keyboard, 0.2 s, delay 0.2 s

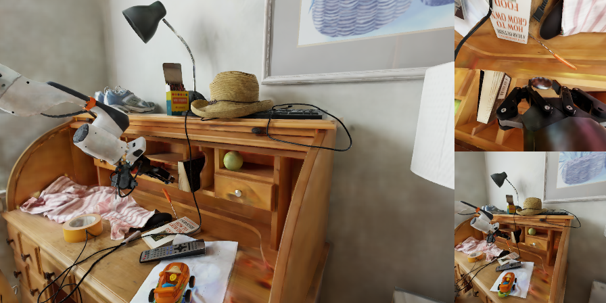R -236 284 849, 60 60 53, -73 14 66, 59. Camera 454, 0 20 98, 100 0 0

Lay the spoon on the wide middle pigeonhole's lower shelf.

> r7 w1 x41
